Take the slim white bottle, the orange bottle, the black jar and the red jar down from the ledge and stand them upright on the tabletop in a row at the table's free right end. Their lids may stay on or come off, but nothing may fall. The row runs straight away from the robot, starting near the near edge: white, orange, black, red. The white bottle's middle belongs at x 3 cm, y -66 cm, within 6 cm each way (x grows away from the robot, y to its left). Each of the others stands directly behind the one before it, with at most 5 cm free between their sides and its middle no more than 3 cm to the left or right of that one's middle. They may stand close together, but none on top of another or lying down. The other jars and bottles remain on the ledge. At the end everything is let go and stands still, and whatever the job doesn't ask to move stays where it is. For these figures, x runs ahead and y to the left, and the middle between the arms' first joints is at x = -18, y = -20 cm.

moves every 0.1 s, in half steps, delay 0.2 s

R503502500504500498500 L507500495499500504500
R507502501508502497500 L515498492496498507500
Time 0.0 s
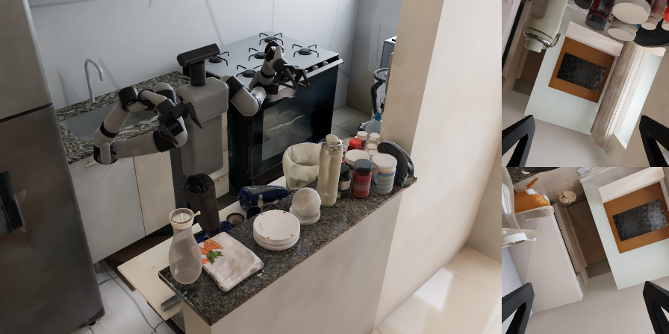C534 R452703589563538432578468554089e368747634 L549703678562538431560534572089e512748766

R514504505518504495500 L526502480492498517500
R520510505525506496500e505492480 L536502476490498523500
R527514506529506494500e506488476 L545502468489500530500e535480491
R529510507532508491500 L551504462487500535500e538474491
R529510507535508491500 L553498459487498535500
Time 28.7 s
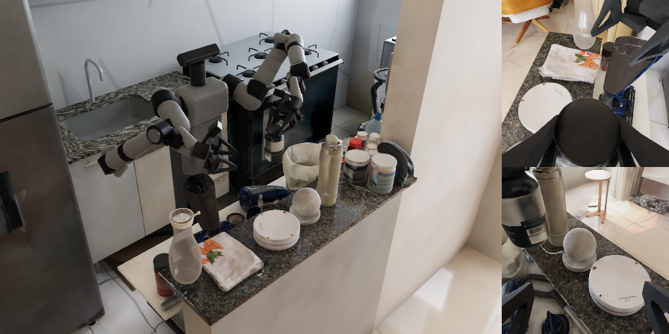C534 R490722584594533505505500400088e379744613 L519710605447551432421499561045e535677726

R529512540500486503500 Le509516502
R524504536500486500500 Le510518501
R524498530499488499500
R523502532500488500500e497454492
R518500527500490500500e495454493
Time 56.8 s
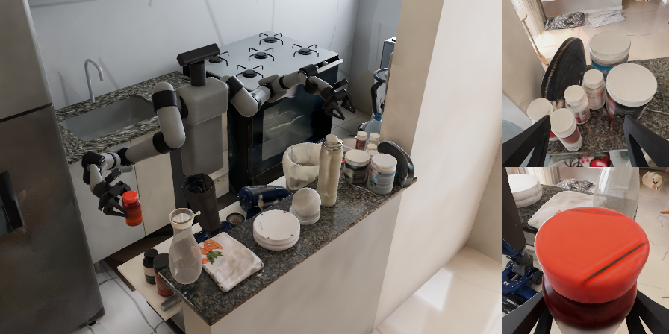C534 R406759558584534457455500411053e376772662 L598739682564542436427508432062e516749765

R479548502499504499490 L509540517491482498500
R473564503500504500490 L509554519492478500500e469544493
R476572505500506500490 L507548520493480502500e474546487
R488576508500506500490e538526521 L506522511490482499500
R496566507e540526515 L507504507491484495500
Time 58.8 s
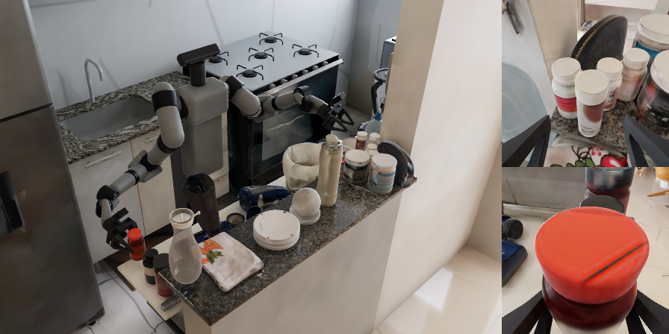C534 R405800563579534448445500416053e398785675 L601752689579535450447500415062e506769758

R508506500e515506495
R510500498 Le501512484
R510496498 Le499512486
R507496498
R507498498
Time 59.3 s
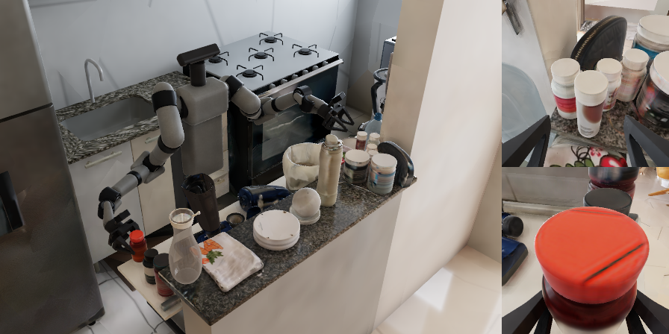C534 R406802564578534448445500417053e400786675 L601752689579535450447500416062e506770756

R506498500
hold
hold
R506506497 L505502494
R507510495 L512504490
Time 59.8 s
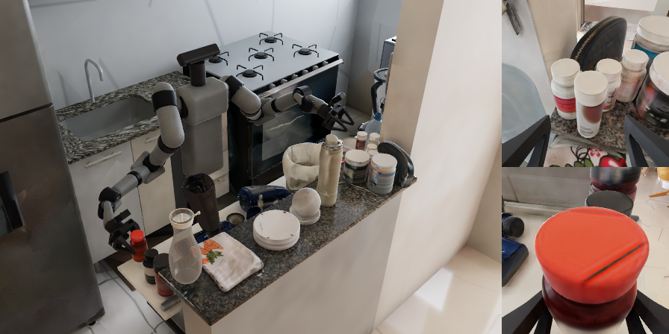C534 R407801563579534449446500416053e400786674 L601752689579535450447500415062e506771755

R507514493 L526508483
R507516490 L536510481e526506475
R509520487 L541510475e528508466
R508522485 L541508473
R505520488 L539508481
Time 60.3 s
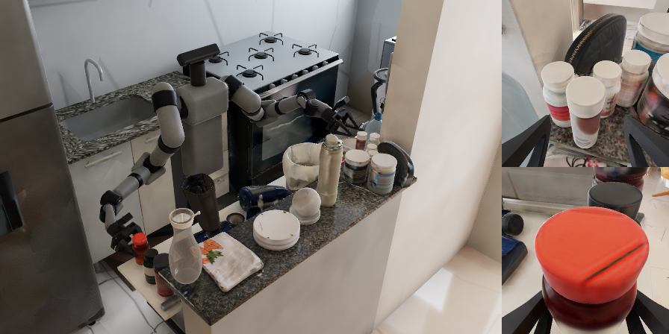C534 R409805562580534450447500415053e401786674 L606755684579536450446501416062e510771752

R502516491 L535504486
R500512494 L526500489e511510470
R500512494e512504492 L518502492e505518464
R500510494e512504492 L510500498
R501504496 L506504500
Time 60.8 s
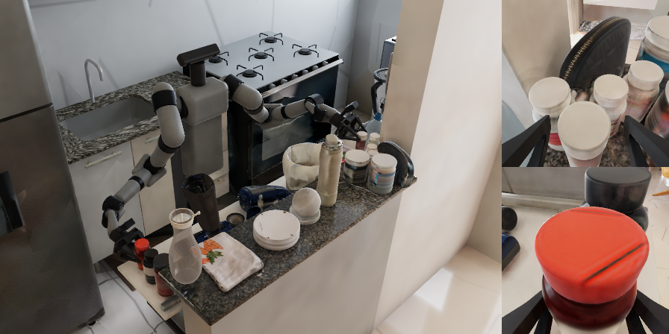C534 R410810561579535450446499416053e402787672 L614757679579535450446501416062e515772747

R500504500501500499527 L506504503500498500460
R500502500501500499527 L504504501500498500460e498508487
R501502501500500500523 L503502503500498500460e498508487
R501502501500500500506 L501500501500500500462
L501500501501500501462
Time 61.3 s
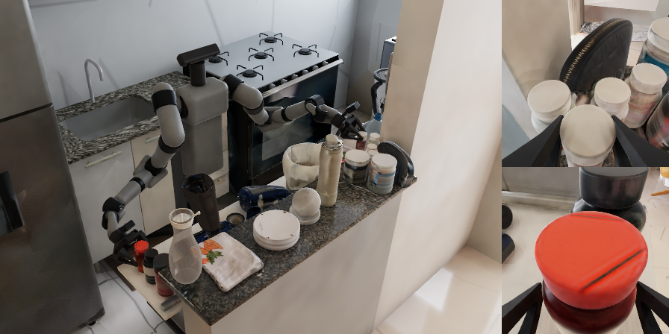C534 R410810560579534449446499416078e403787671 L614758679579535450447500415039e515773744

L501500501501500501462
hold
R494494503 L500492503
R490484505 L499486501
R484464512 L494466495500504500490
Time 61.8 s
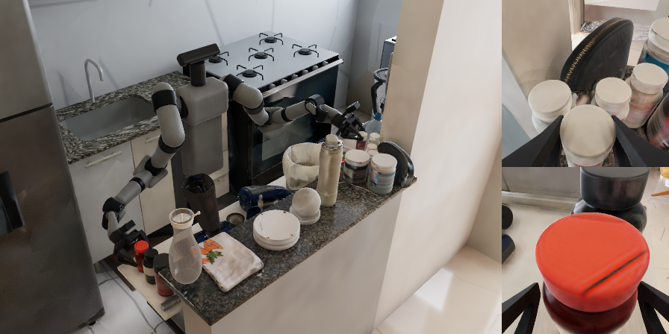C534 R410810560579534449446499416079e403787671 L614758679579535450446500416039e516773742

R475450515 L491444492499506499490e518500468
R477434514 L486414479498510496490e532494459
R488424513 L479402467496514496490
R507408507 L470400453497522497490
R521406500500496500500 L465404444497528497490
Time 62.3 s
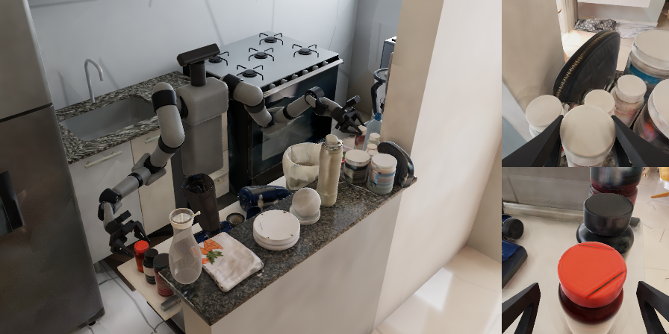C534 R407797563580533450447500415079e401786672 L611746675575537445441500419039e521771737

R535400494500494500500e471490479 L462412432498532496490
R538392488e463488469 L460420425500534497490
R540390485499496501500 L457430417501536499490
R540392485 L460430420499536499490
R542392487497496500500 L457432423499538499490
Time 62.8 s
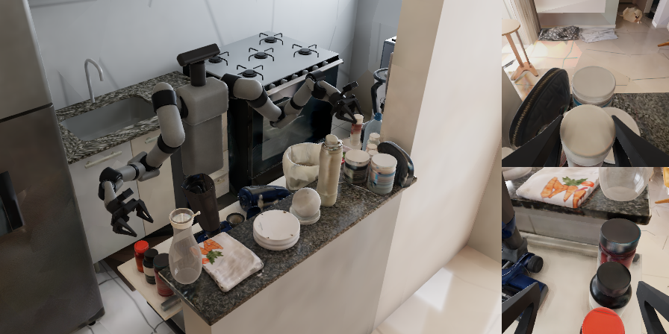C534 R414773562581534452449501414079e395784667 L601726657557536426421500439039e533760733

R543390488497494500500e457474434 L455432424500536497490e544422511
R536404490e453468438 L455448440500530497490e533432517
R529420492497498503500 L458460457500524497490
R528428493499496501500 L461472462501524499490
R515454495 L475482474500516500490
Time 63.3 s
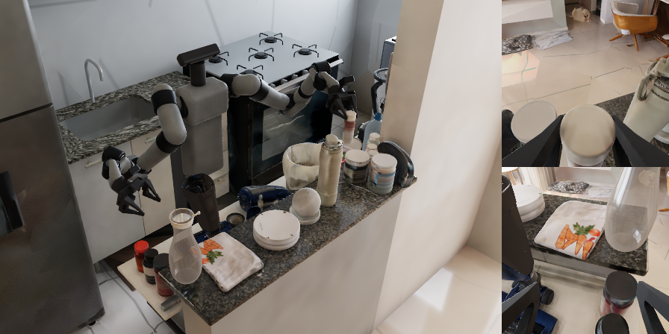C534 R423751559582534455452501413079e389780654 L590715641534536413407500464039e541747732

R523452499499496501500 L468482479499514499490
R531446501500494500500e477470457 L449488470497522500490e505476515
R538436502497492500500e474464452 L440488467499526499490e505472518
R543450507497490503488 L441492473500524497490
R547462511500486500488 L438496470500526500490
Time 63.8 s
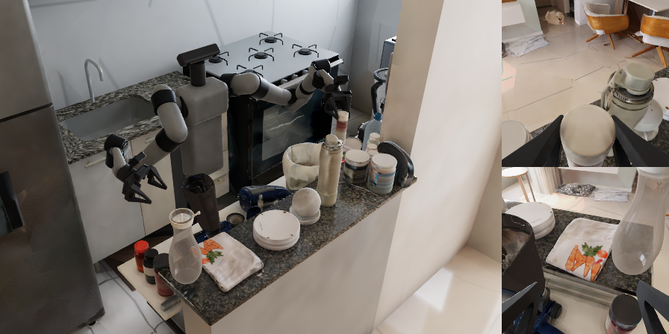C534 R432736559585534459457500410079e385774643 L578711632515535408401499483039e544741733

R553466513500484500493 L435492470499526499490
R562474521500478500500 L438490473500524497490
R566480525499476501500e489478474 L435490470500524497490
R568486527499474501500e488476475 L435490470499524499490
R566488525499476501500 L436488472499524499490
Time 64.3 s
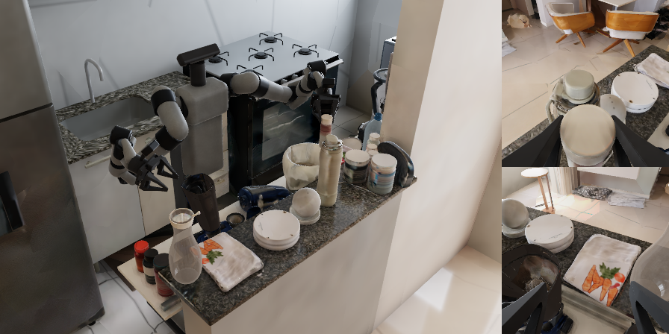C534 R442730562589534470468501405067e384769634 L564711626497536407400499503039e545738734

R566486525499476501500 L438490470499526499490e507472498
R568482527497476500500 L438490470497526497490e508470497
R566482528497476500500 L439490474498524496490
R565484532497478500500e492470471 L438490473500524497490
R564484534497478500500e489466471 L436488472499524499490
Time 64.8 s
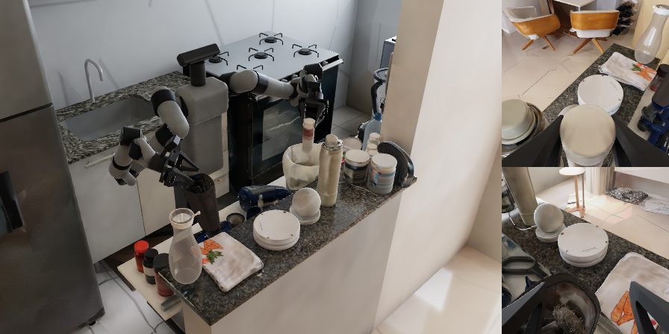C534 R461727570594534493492502400067e384764626 L547711617474535410404498527039e547733731

R561490537499482501500 L436486472496524499490
R560492535499484501500 L436486472496526499490
R559488543497484500500 L438488470499526499490
R557490544499486499500 L448486474497520497490
R555490547497488500500e497470476 L454484477496518499490
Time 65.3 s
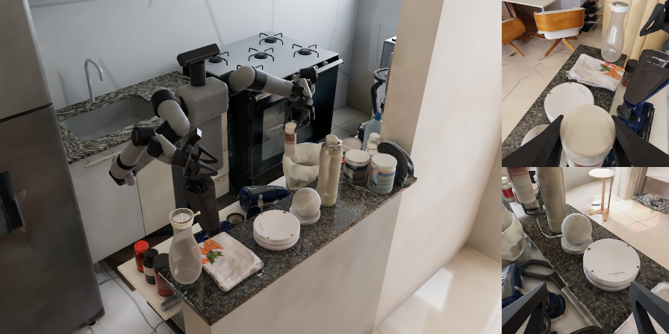C534 R477725579594534509510500400067e385759619 L530711610455537419412498548039e548729725

R553492549499488501500e478450474 L455488478497518500490
R532496527499494501500 L474490487497510500490e501486487
R532500527500494503500 L485488492497506500490e501486496
R546496536499492501500 L488492492499506499490
R550498546499488501500 L485496492500508500490
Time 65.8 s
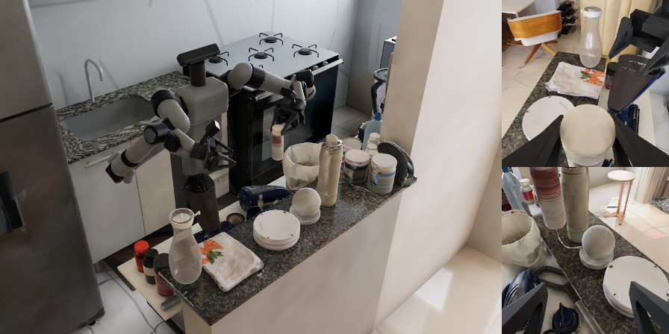C534 R488723588593533517518500402067e384752614 L521709606446535424418499558039e549727720

R531500528497492503500 L488492495
R525506523499494504500 L496492496
R528502523501496501500 L499494499
R526502521500496503500 L501496499
R522504517500496503500 L501496499
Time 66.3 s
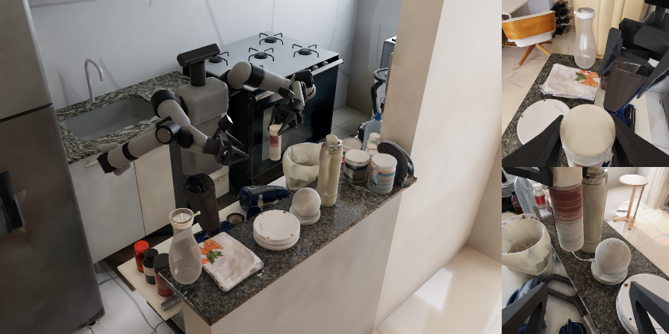C534 R498721597591533524525500403067e380739609 L519709605443536426420499561039e549725719

R516500515 L501496499
R512498511499498501500 Le500488508
R510500509 Le500486508
R510500509500498500500
R512500511500496500500
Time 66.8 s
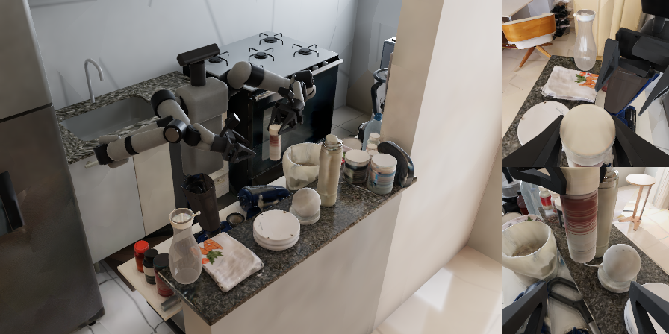C534 R502722600590534526528500404067e379730607 L519709605443535426421500561039e549725719

R512502511
R509498508
R504498504
hold
hold
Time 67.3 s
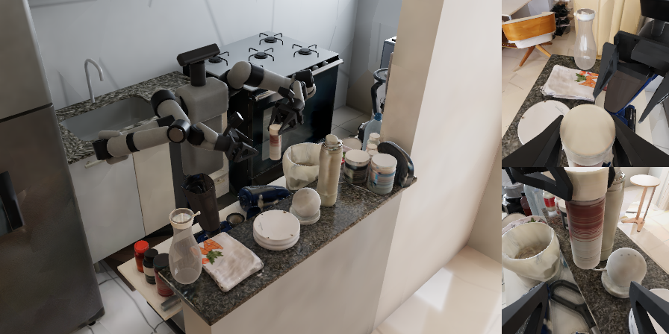C534 R504722602590534528530501405067e379725606 L519709605443535426421499561039e549724719

hold
hold
R510500504
R519500506
R536502514
R552500517
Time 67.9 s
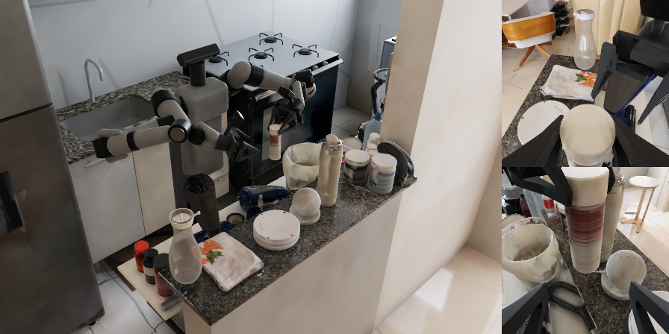C534 R506722602590533528530501404067e381717606 L519709605443535426421499561039e549724719

R556504519
R556506519495500506500
R543510512495500506500e554416506
R531512507e538470497
R516514501 Le500488508
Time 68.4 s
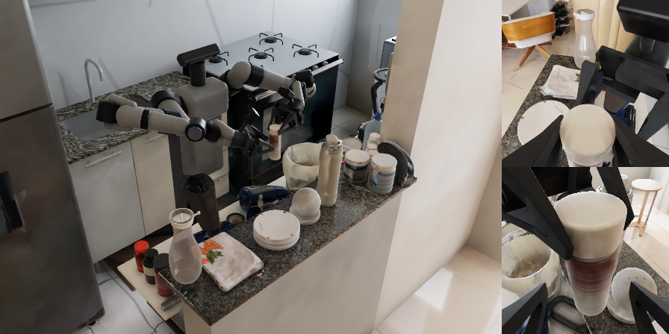C534 R519720608590534528531499405067e389691606 L519709605443535426421499561039e549724719

R508512497 Le500486508
R504502498501500501460
R503498497500500500460e500508497
R500498500500500500460e498510496
R500500500500500500464
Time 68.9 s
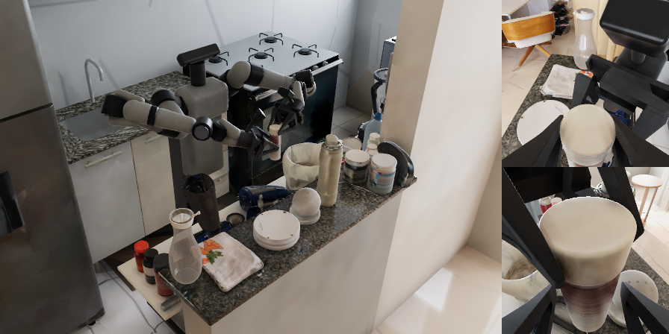C534 R522722608590534528530500405036e393687605 L519709605443535426421499561039e549722720

R499500499500500500465
R499500499500500500465
L500498500500500500524
L500500500500500500524
L500500500500500500521
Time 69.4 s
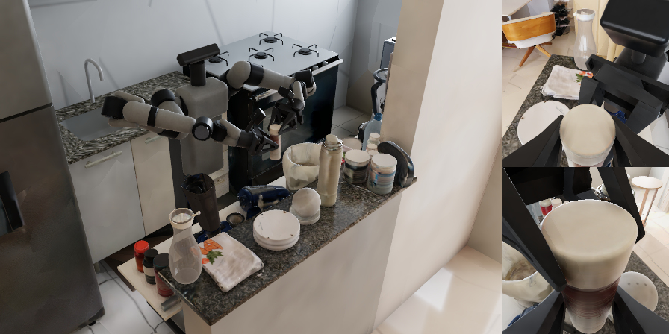C534 R522722608590534528530500405035e393688605 L519709605443535426421499561040e549722720

hold
hold
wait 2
R490498493 L508498510
R480496487500502500490 L515494519
R460490472501506499490 L527486536
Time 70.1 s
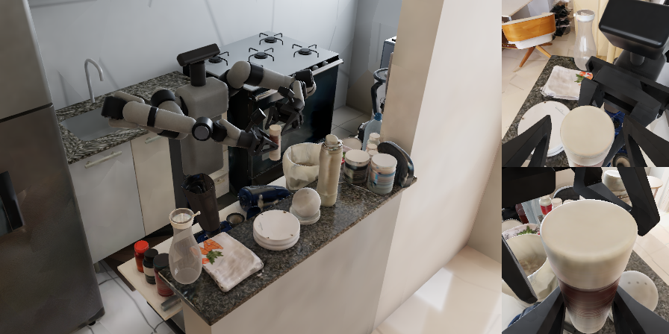C534 R521722607590535528530500405035e391691605 L519709606443535426421499561060e549721722

R447486463501506499490 L536484549
R465482473 L526494537
R465478476501504496490 L526500537500500500529
R450484465 L528498547501502501529
R444480457503506494490 L545496555500500500517
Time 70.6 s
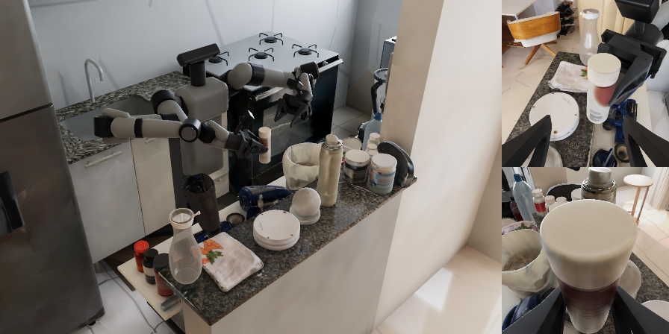C534 R511721600590536524526500403035e382708605 L527705614443535425420500560073e548719731

R466482472503506494490 L526502534
R466490475e485534516 L521512527e491492530
R452492467501504501490e483534522 L521508533e490494532
R443496456504508501490 L532504540
R465508476506504503490 L517508523
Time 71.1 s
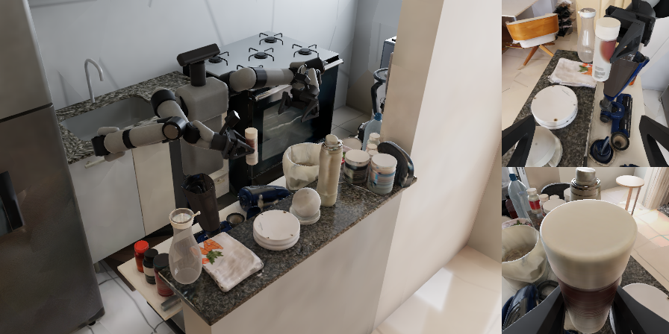C534 R499715591592533519521497402035e378725608 L535703624444534425420501560089e546718739

R465498473503504500490 L512510514
R452484467499504499490 L508504515
R441482455500506497490 L514500518
R465496473 L509502511
R462500479503504500490e488512519 L502504504
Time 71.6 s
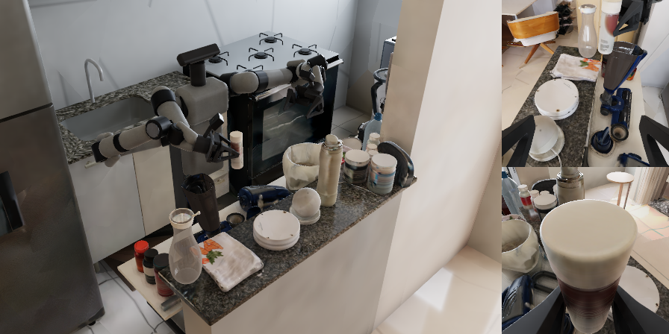C534 R487715582593535516517499401035e375733612 L539704629444535425420501560089e545718743

R446500476501506501490e484518526 L497502503
R437502465503510500490
R438512473503510500490
R432514476503512500490
R432510479501512499490
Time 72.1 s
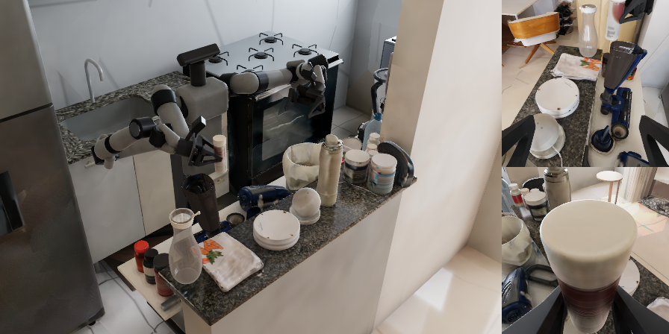C534 R476715576593535510511500401035e373738617 L540704629444534425420500560089e545719744

R433516482501512499490
R430518485501514499490
R429520486503514500490
R459514492503508500490e487512529
R459514492503508500490
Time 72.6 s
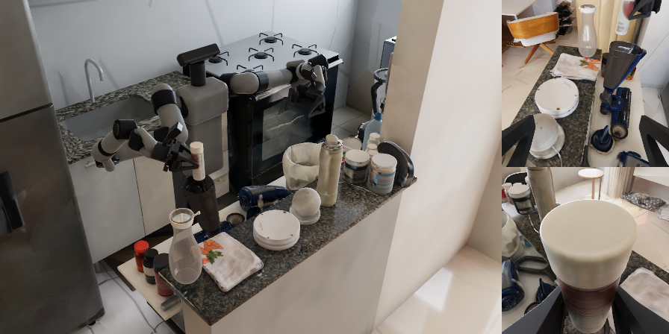C534 R459718571594534499499499400035e370747627 L540704630443534425420500560089e545719744

R446516491500508500490
R431516486499512499490
R457512491501508499490 Le500490503
R460510493501508499490 Le499490504
R446512491499510499490
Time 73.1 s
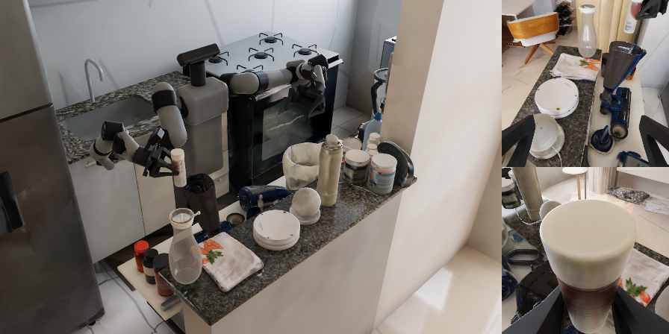C534 R444723568593535490488501401035e368753637 L539704630443534425420500561089e544719744

R427516485499514499490e506530532
R456512489501508499490e510526512
R460506493500506497490
R450512492500506500490
R431518486500512500490
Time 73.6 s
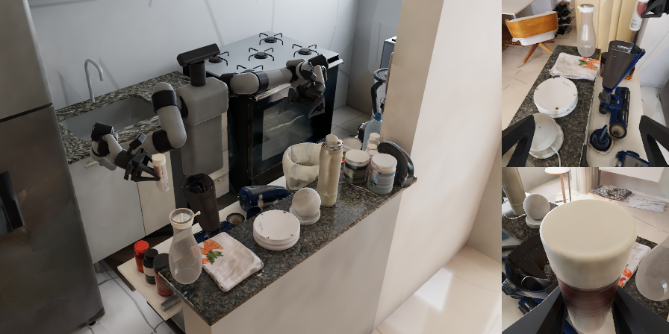C534 R431726566592534482480500402035e368757643 L539704630443535425420500561089e544718744

R456510492499508499490e508518512
R463516496499506499490e512522514
R455522496499508499490
R445532495500510500490
R445542498501508499490
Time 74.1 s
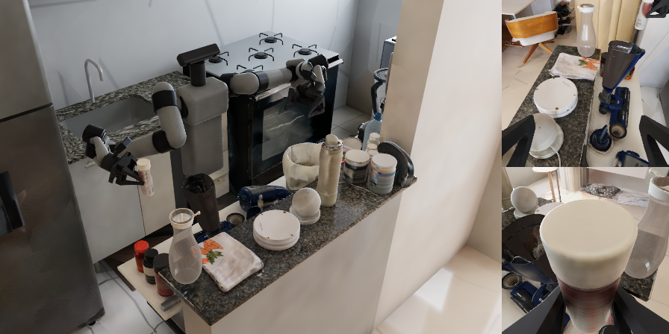C534 R418730563590534472471499404035e369761649 L539704630443535425420500561089e544718744

R449550502501506499490
R451552504500506500490
R456558506e517528532
R459558509501504499490e521530530
R462558509
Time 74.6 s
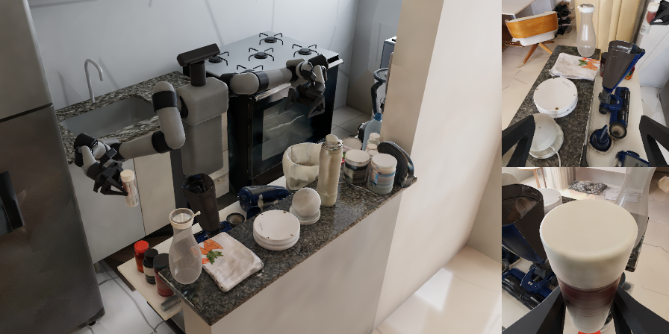C534 R405741564587535466464499407035e369764657 L539704630443535425420500561089e544718744

R478534507
R476540505500502500490
R469548507499504501490
R461564510
R473542508e518516513
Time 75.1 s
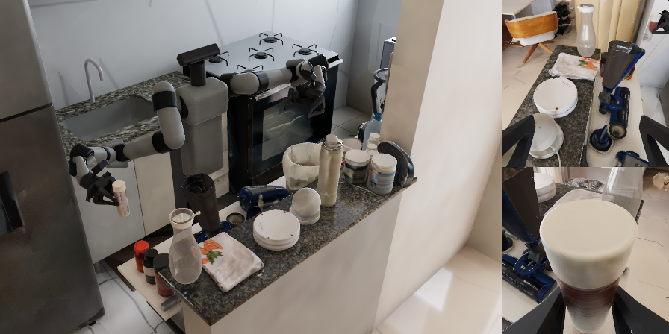C534 R396753565586534463461498408035e373769664 L539704630443535425420500561089e544717745

R483542506501502499490e520520510 Le499490501
R486550506 Le499488504
R483560509499502499490
R489564512
R502568513
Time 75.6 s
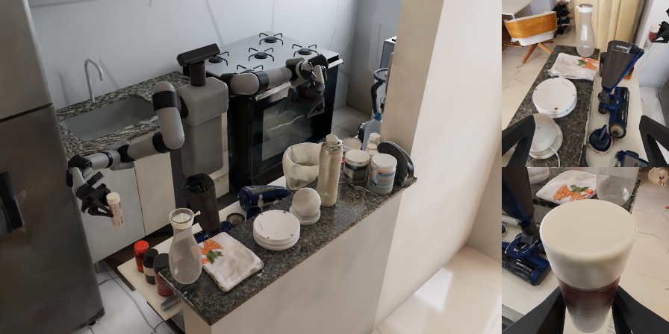C534 R389767567585534460458500409035e377773669 L539704630443535426421500561089e544717745

R509566511501502499490
R515562511e532522518
R525564512e536524517
R534560510
R523532505
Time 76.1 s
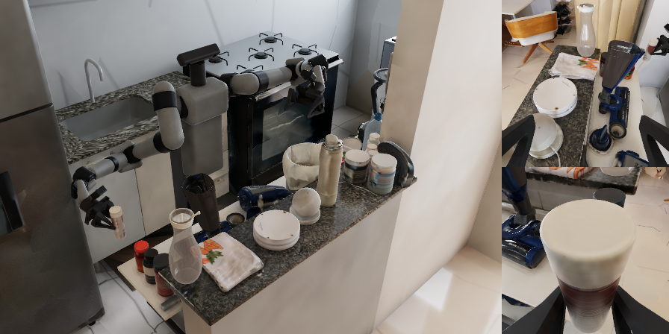C534 R390782570584535459456501410035e381776675 L539704630443535426421500561089e544716745

R517524502
R519528503
R520532505
R516524504e523514502
R511518502e523514499
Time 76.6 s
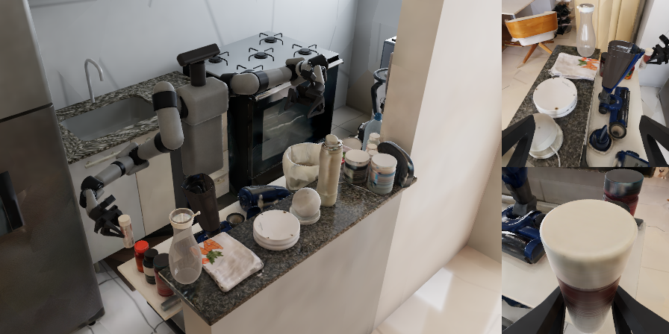C534 R395793572585534459456501410035e387779678 L539704630443535426421500561089e544716745

R516510501
R516508501
R513510501
R514512499
R513512501
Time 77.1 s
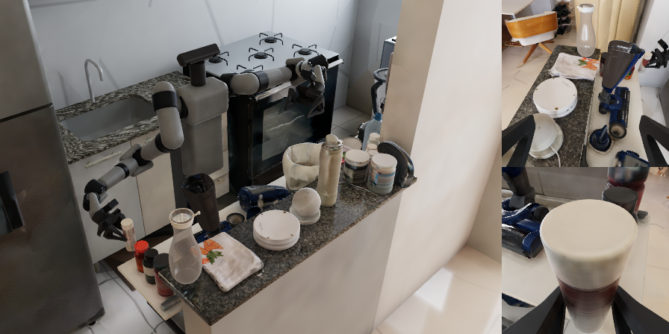C534 R397797573584535459456500410035e390781678 L539704630443535426421500561089e544716745

R511508499
R507504498
R504500498
R504498498
R506498497
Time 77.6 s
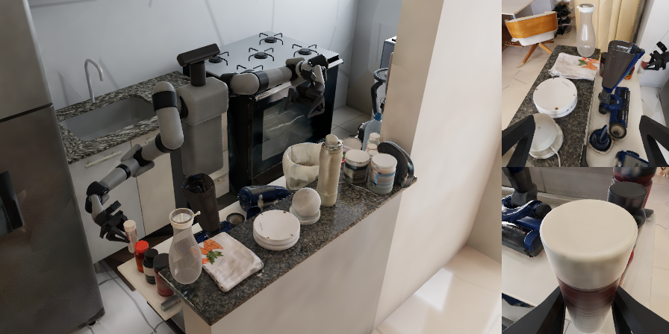C534 R398799573584535459456500410035e390781679 L539704630443535426421500561089e544716745

R506498497
R504500498
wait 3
R504508496
R507516493
R511528488
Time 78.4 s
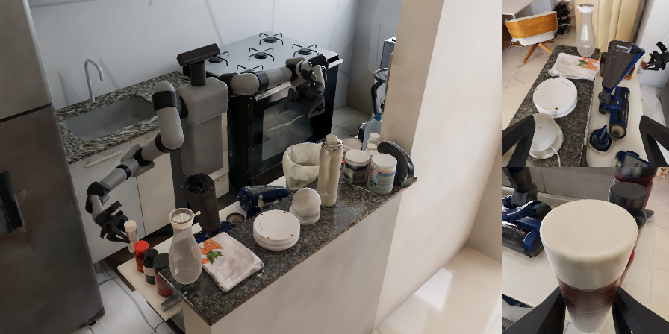C534 R399799573585534459457500410035e391781678 L539704630443535426421500561089e544716745

R511534485
R509532487
R505526491
R501516496
R500512497
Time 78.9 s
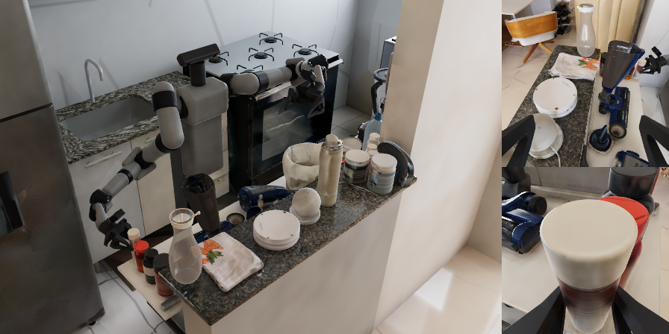C534 R401807571585534459456500410035e392782677 L539704630443535426421500561089e544716745

R499506499499500501522
R500502497500500500522e508504494
R499502499500500500520e507504495
R500500500
R499502504
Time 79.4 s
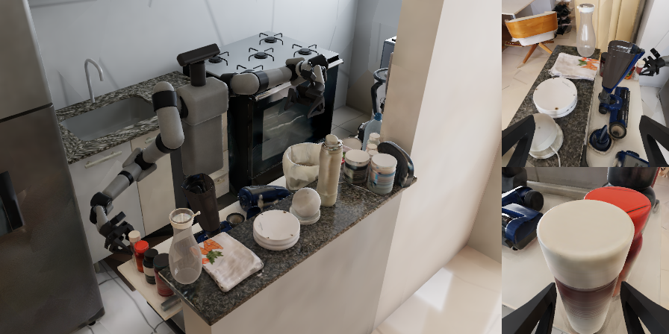C534 R401808570585534459456499410053e392783676 L539704630443535426421500561089e544716745

R499502504
R499502504
R494496503
R493488505
R486474506
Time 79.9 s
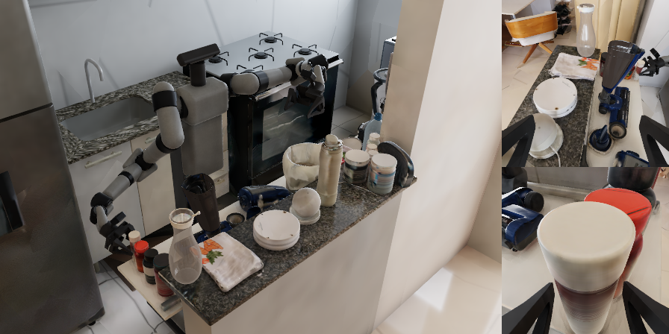C534 R402808570585534459457499410056e393783676 L539704630443535426421500561089e544716745

R478460510
R472448513
R474438514
R476426508500498500534
R480420507500498500534
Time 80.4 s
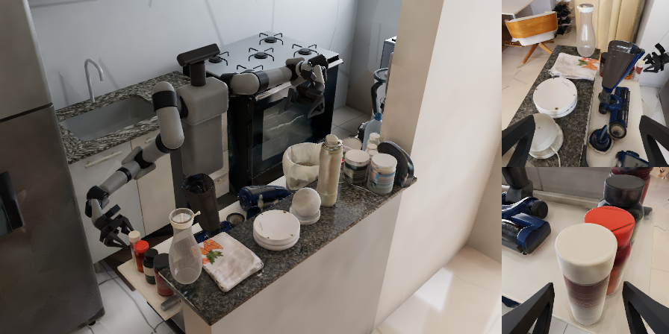C534 R396798572585533459456500410056e391782677 L539704630443535426421500561089e544716745

R483412504501498501520
R485406502
R489414501
R493426499
R496448499
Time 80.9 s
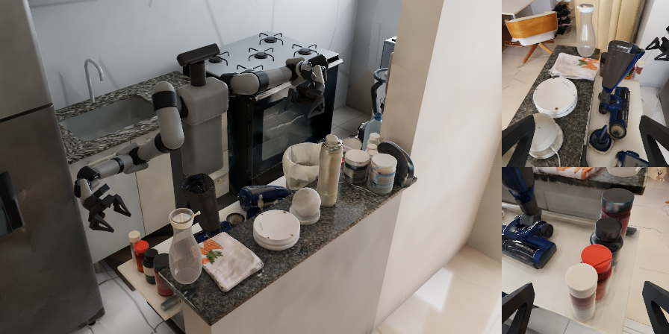C534 R391779573584534459456500410088e386778676 L539704630443535426421500561089e544716745

R499462499e479484497
R503478497e483488501
R499492499
hold
hold
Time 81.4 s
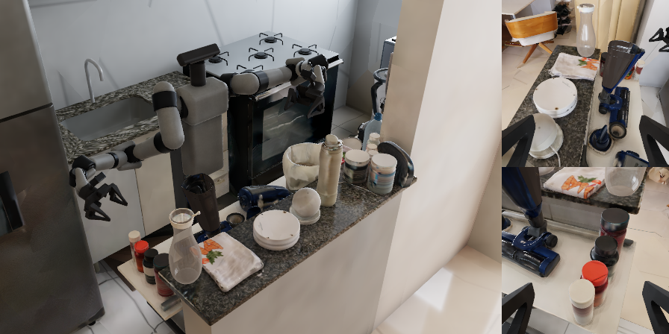C534 R390769573585534461458500409088e382776674 L539704630443535426421500561089e544716745

hold
hold
hold
hold
hold
hold
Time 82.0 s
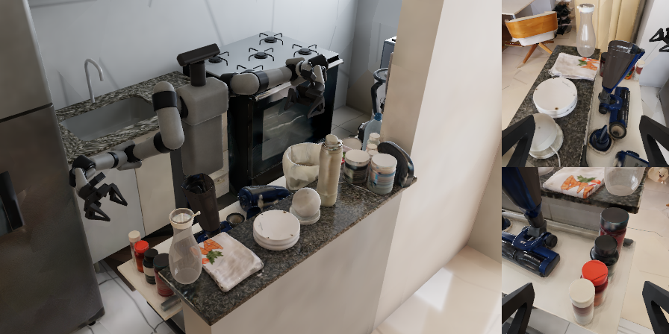C534 R390769573585534460458500409088e382775674 L539704630443535426421500561089e544716745

hold
hold
hold
hold
hold
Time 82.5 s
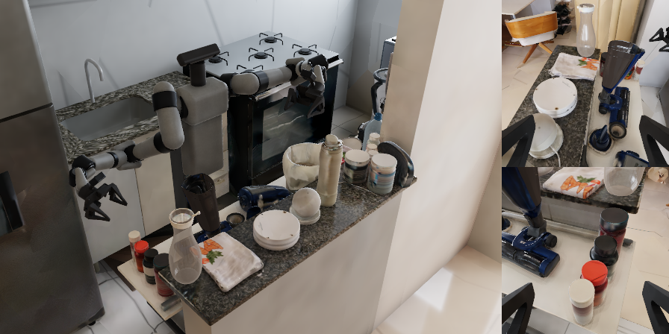C534 R390769573585534460458500409088e381775674 L539704630443535426421500561089e544716745

hold
